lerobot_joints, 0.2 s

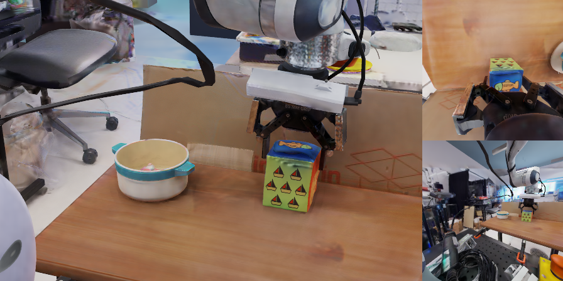R joints -7 38 -1 -99 5 138 -12, 677 -82 62, 2 5 -100, -1 100 5, 89. Camera -117 -242 467, 85 32 -42, 35 -94 0
{"j1.pos": -7.1, "j2.pos": 37.9, "j3.pos": -1.3, "j4.pos": -99.1, "j5.pos": 5.4, "j6.pos": 138.1, "j7.pos": -12.2, "grip.pos": 100}

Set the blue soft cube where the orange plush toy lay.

{"j1.pos": -7.0, "j2.pos": 34.2, "j3.pos": -1.5, "j4.pos": -99.1, "j5.pos": 5.1, "j6.pos": 134.5, "j7.pos": -11.8, "grip.pos": 100}
